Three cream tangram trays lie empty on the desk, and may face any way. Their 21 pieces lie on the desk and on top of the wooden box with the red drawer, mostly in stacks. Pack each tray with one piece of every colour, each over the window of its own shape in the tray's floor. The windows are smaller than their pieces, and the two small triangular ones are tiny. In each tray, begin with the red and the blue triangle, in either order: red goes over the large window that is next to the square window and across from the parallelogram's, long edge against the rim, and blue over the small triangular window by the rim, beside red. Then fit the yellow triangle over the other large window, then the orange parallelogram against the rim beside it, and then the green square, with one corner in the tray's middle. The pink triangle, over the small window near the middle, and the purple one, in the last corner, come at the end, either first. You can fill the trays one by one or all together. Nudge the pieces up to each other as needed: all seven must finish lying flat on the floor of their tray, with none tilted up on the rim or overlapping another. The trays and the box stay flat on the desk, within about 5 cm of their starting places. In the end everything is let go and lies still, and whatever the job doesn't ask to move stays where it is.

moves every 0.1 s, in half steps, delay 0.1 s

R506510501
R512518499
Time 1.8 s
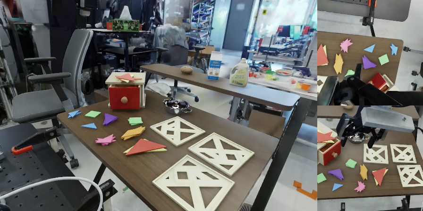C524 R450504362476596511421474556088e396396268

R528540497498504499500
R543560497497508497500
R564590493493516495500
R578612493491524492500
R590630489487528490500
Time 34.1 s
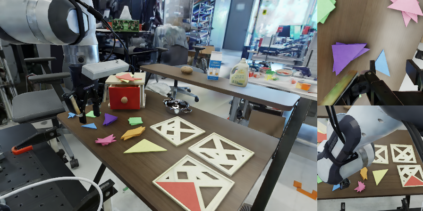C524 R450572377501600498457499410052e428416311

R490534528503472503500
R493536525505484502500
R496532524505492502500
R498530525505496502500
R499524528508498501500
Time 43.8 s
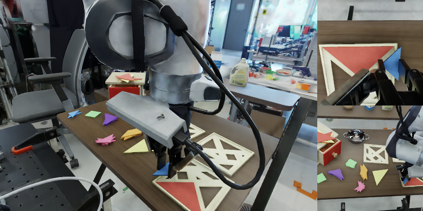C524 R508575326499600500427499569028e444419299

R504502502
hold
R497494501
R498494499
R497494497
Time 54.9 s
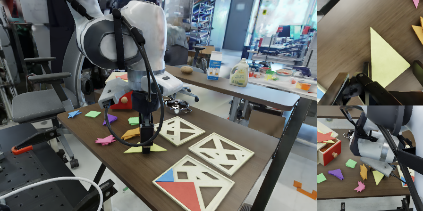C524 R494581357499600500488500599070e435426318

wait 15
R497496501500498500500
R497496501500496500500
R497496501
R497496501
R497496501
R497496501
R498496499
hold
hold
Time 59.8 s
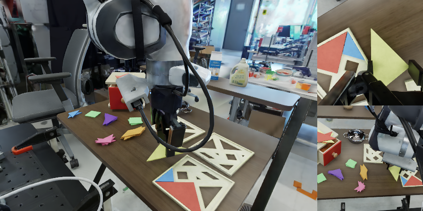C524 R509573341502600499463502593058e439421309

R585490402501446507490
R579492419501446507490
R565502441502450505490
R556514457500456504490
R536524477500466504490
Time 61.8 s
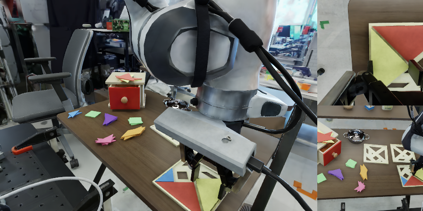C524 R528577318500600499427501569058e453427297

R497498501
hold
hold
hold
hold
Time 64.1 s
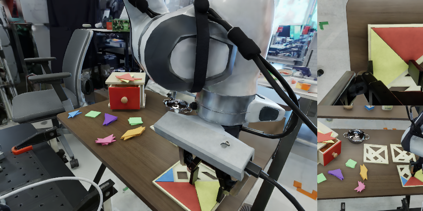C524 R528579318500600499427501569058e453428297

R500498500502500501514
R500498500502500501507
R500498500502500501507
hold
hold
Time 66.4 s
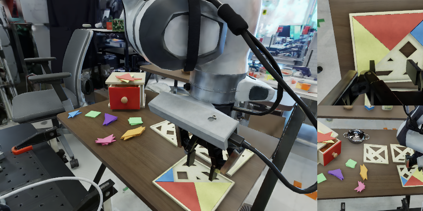C524 R524573328500600502431499572053e449424299

R378486604495528502500
R384490600496528500500
R390490596496528498500
R393490595496528498500
R401490590497530497500
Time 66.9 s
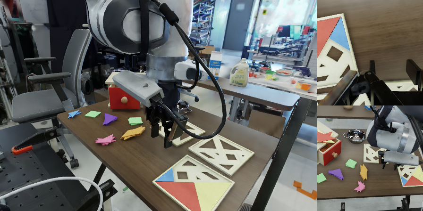C524 R503571352498600501441498581053e438421309

R408492584497530497500
R421496570497526497500
R434500556497524497500
R456508535497520497500
R472516518497516497500
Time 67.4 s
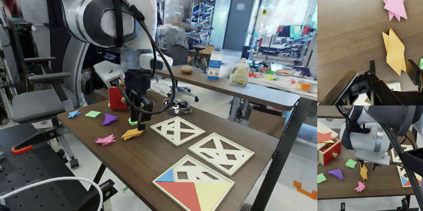C524 R486571370498600501453498588053e430421316

R489528504497510497500
R500536496497508497500
R503540493497506497500
R504538495497506497500
R505532498497504497500
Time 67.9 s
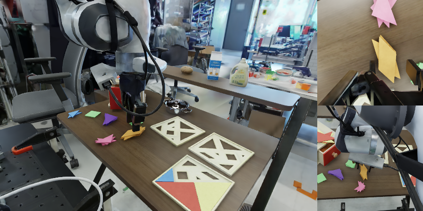C524 R484574371498600501456498590053e429422318

R505526502498504495500
R505518504
R505514504
R502512505
R502510505
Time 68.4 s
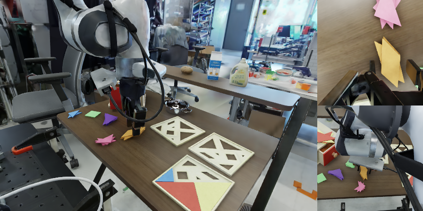C524 R484577370498600500456499590053e430424320

R502510505
R503510503
R504508502
R504504500
R505500498
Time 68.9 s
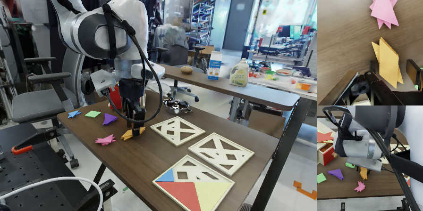C524 R484578371500600500458500591053e430425321

R503498497
R501498498
hold
hold
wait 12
R499498497499500502460
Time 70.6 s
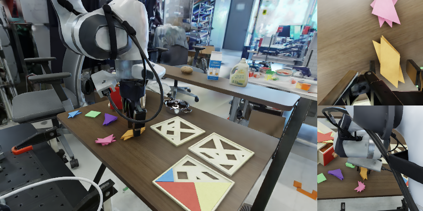C524 R484578371500600500458500591053e430425321

R499498497499500502460
R499498497499500502460
R499498497499500502460
R499498497499500502469
R499498497499500502471
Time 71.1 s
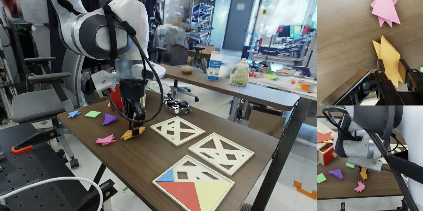C524 R484578371500600500458501591028e430425321

R499498497499500502471
R499498497499500502471
hold
hold
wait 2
R501488503
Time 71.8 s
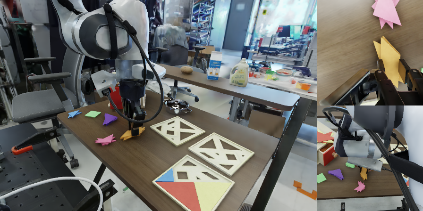C524 R484578371499600499458501591028e430425321

R501476503
R516464489503510499490
R533454475503522499490
R561460446500542500490
R580470422500558500490
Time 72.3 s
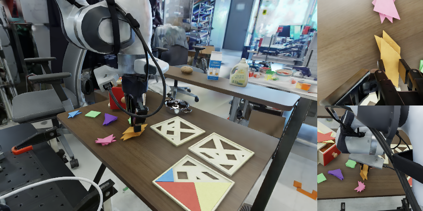C524 R487574370499600499463500593028e430423319

R596484407500568500490
R604494404502572501490
R607500405502574501490
R611502411503574499490
R616506415501576498490
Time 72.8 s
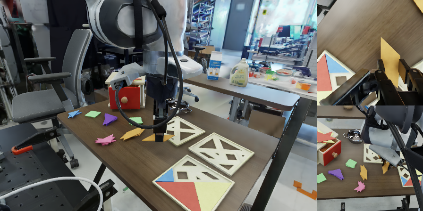C524 R505570351499600499504501600028e434421314

R619512419501576498490
R613518427500574500490
R607522436500574500490
R592528451499566497490
R578532462499556497490
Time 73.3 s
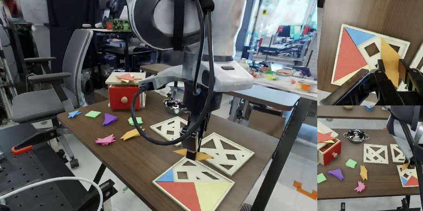C524 R524568333498600500550500587028e441425311

R556536483499542497490
R539536495499530497490
R527536503499518497490
R519534506499510497490
R516532507499506497490
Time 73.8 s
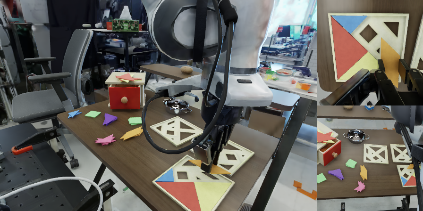C524 R531572328498600500567501574028e445429312

R516528507
R516522507
R516518509
R516516509
R516514509
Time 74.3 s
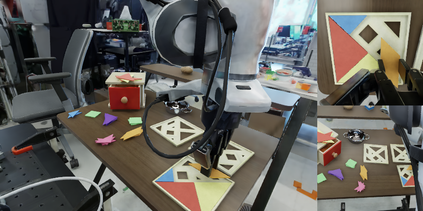C524 R531574328498600499568502573028e446431313

R515514506
R511510505
R508506501
R504502500
hold
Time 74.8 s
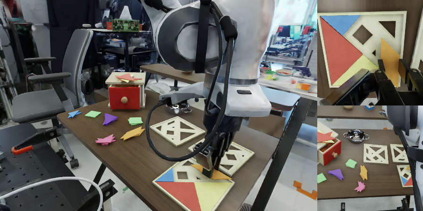C524 R533576329498600500569501572028e447433314

R501496498
R501496498
R499496497
R497498497
R497498497
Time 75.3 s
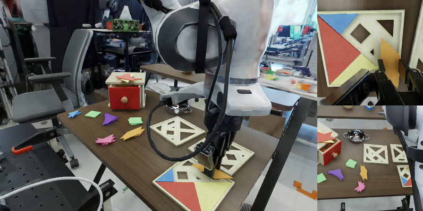C524 R533576330500600500569500572028e447434314

R496500498
R495500498
R495500498
R495500498
R496500498
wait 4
R499502502
R498508504502502501490
R498510504
R500512504
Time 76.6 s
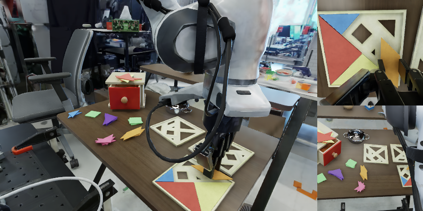C524 R533576329500600500569500572028e447434315

R500512504
R502510505
R502510505
R502510505
R502510505
R503508503
R504506502
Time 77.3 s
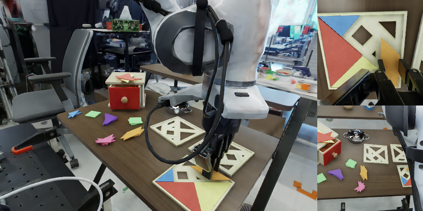C524 R532577330499600500569500572028e447434315

R505502502
R506500501
R506500501
R506500501
R505500502
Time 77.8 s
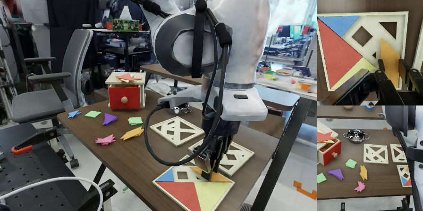C524 R532578330499600500570500572028e447434315

R504500502
hold
hold
hold
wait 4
R498498499500500500514
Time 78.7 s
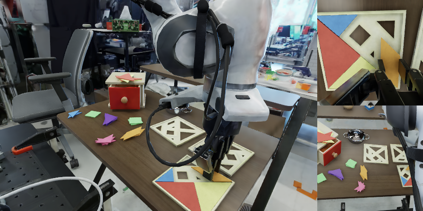C524 R533578330500600500570500572028e448435315

R498498499500500500507
R498498499500500500507
hold
hold
hold
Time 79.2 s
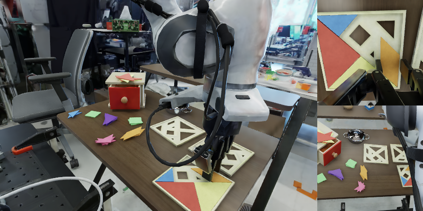C524 R533578330500600500570500572035e448434315

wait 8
R497488501
R497476501
R484464517500504500525
R471452531499510502525
R441456559499520502523
R414464580497528503513
R394476598497534503500
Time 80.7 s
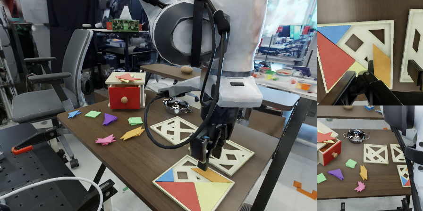C524 R531573336500600502573499569059e444432316

R384486604497536503500
R384490604497538503500
R390492600497540501500
R396490598498542499500
R398490597498542499500
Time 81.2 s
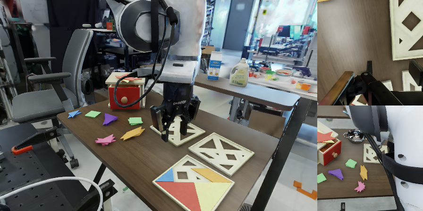C524 R512572358499600501585500553060e432429324

R399490600498542499500
R401490601498542499500
R406494594498540499500
R413498588497540501500
R429504576497536501500
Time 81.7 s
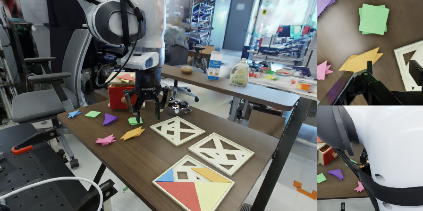C524 R493571379500600501595500532060e420429330

R445508565497532501500
R468518547497526501500
R483526534496520498500
R498534519496514498500
R504538511496510498500
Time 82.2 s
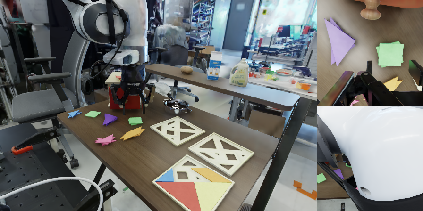C524 R482572390499600501598500518060e413430334

R508536508498508499500
R507534510498506499500
R506528511
R507524514
R507518514
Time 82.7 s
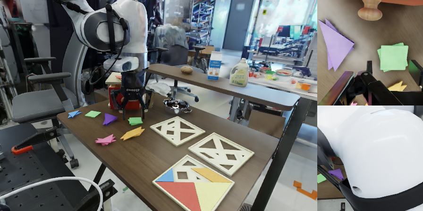C524 R482577389499600500599501517060e413434336

R507514514
R507510514
R506510511
R506508511
R504508506
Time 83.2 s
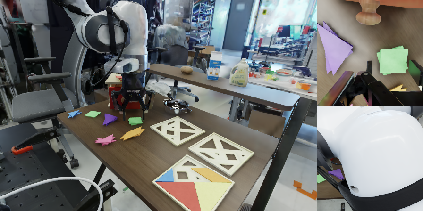C524 R482578390499600500599501516060e413435337

R505504504
hold
hold
hold
hold
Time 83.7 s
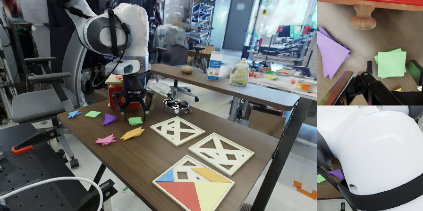C524 R483579391500600500599500515060e414436337

hold
R501498498500500500460
R503498499500500500460
R503498499500500500460
R503498499500500500460
R501498498500500500460
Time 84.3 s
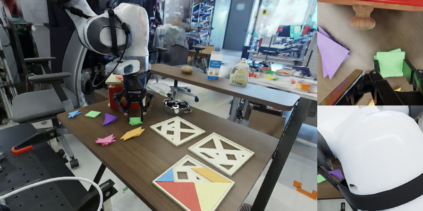C524 R483579391500600500599500515041e414436337

R500498500500500500460
R500498500500500500460
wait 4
R501488498
R501478498
R511460481500486500490
R520446461500474500490
